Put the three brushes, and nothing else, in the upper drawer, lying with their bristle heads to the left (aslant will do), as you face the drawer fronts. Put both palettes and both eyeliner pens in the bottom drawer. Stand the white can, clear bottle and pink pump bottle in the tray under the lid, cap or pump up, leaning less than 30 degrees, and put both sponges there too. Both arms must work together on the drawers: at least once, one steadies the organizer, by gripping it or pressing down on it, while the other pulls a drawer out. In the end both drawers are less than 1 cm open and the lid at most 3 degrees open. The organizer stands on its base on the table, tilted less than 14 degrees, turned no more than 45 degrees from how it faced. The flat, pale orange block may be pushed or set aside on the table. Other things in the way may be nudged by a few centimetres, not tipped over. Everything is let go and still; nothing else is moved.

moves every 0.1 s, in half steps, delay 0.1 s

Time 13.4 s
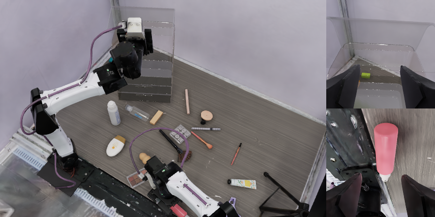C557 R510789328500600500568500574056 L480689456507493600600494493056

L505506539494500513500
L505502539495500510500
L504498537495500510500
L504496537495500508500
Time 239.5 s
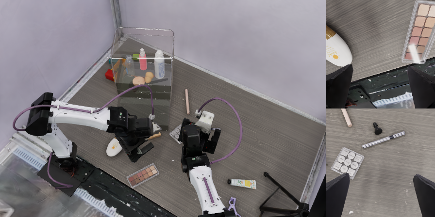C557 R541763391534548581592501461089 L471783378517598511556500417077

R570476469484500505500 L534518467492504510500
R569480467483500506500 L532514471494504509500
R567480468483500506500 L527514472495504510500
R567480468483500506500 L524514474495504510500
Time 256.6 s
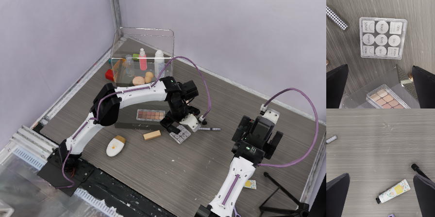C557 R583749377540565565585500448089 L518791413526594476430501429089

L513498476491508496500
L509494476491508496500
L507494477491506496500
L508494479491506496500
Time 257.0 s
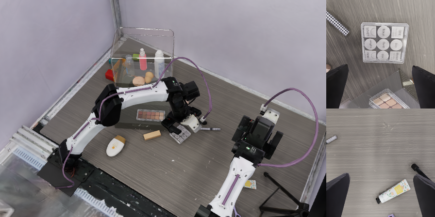C557 R583749377540565565585500448089 L518792413525593475429501430089

L506494480491504496500
L506494482492504498500
L505496485495502499500
L503496493
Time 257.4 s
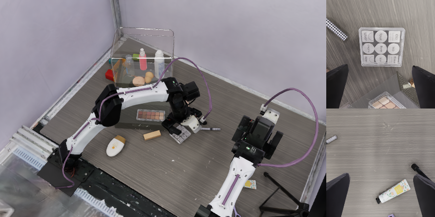C557 R583749377540565565585500448089 L519791410526592471427499431089

hold
hold
hold
L499502503
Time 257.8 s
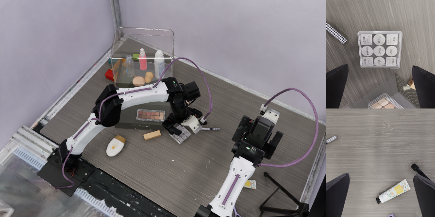C557 R583749377540565565585500448089 L519791410526592470427499432089

L499502503
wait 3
L501518502
L503534501
L503536501
L502544499
L504542500
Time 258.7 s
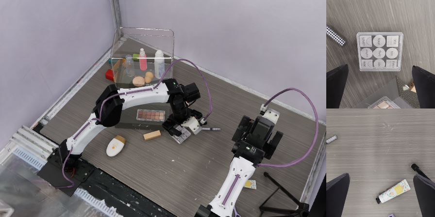C557 R583749377540565565585500448089 L519794410526592470427498432089

L504538500
L504532500
L504528500
L503528498
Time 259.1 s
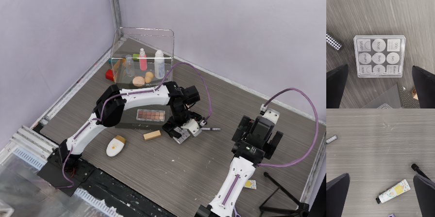C557 R583749377540565565585500448089 L520798410526592470427498432089

L503530498
L501528497
L502526496
L502524496
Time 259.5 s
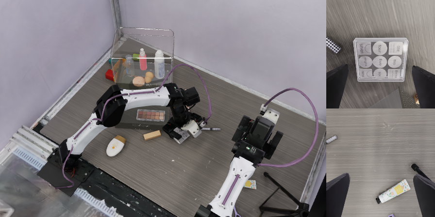C557 R583749377540565565585500448089 L520800410526592470427499432089

L502520496
L501518497
L500516496
L500514496
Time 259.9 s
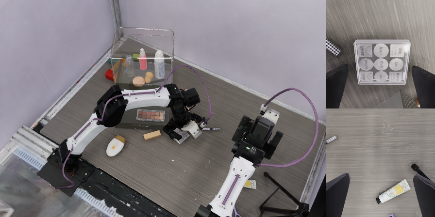C557 R583749377540565565585500448089 L520801410527592470427499432089

L498514497
L498514497
L498512497
L499506498
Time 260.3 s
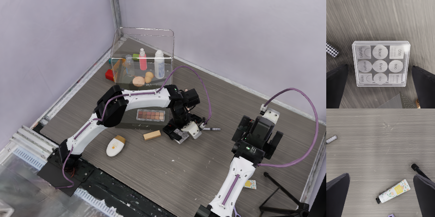C557 R583749377540565565585500448089 L520802409526592470427499432089

hold
hold
hold
hold
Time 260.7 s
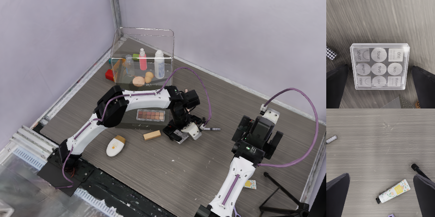C557 R583749377540565565585500448089 L520803409526592470427499432089

hold
hold
hold
L498498501500500500462
L498498501500500500462
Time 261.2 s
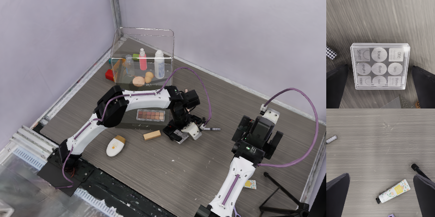C557 R583749377540565565585500448089 L520803409526592471427499431078

L500498500500500500474
L500498500500502500482
L500498500500502500482
L500498500500500500482
L504476500499500498490
L510456496498502497490
L516430495495502496490
